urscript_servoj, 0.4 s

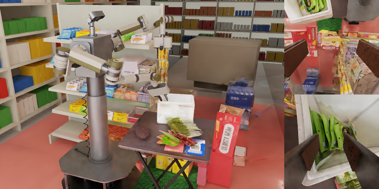R joints -17 89 -66 77 45 -32, 507 143 186, 22 58 -79, 96 3 29, 41. L joints 156 -35 96 -105 -107 -134, 419 385 458, 3 0 -100, -100 -1 -3, 84. Camera 990 -1678 909, -32 88 -34, 94 34 0
servoj([-0.3019, 1.5523, -1.1531, 1.3463, 0.7832, -0.5635]) # right
rq_move(131) # right
servoj([2.7298, -0.6117, 1.6697, -1.8258, -1.8591, -2.3337]) # left
rq_move(0) # left

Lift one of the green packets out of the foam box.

servoj([-0.2999, 1.5501, -1.1607, 1.3537, 0.7926, -0.5612]) # right
rq_move(133) # right
servoj([2.7335, -0.6122, 1.6734, -1.8235, -1.8553, -2.3365]) # left
